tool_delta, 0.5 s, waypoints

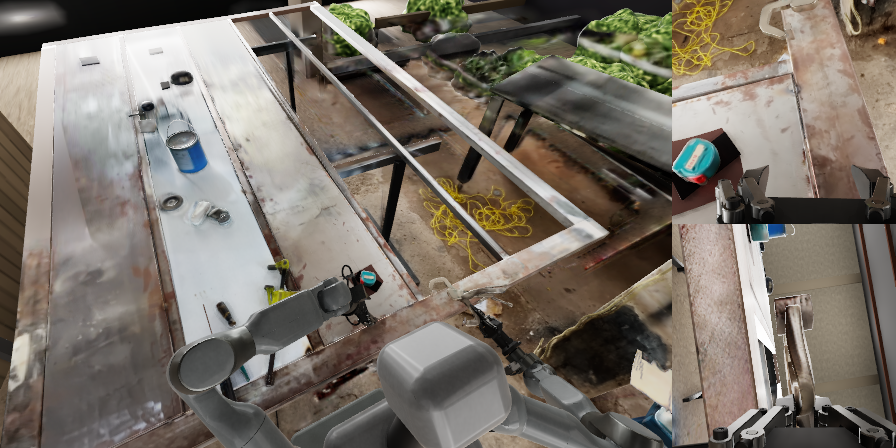R 513 1142 544, -55 -5 83, 14 -99 3, 13. L 124 1014 477, 49 82 30, 29 17 -94, 72. Camera 1178, 0 77 64, 100 0 0

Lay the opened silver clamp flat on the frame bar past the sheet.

R503504501499501500487 L500500500500500500499
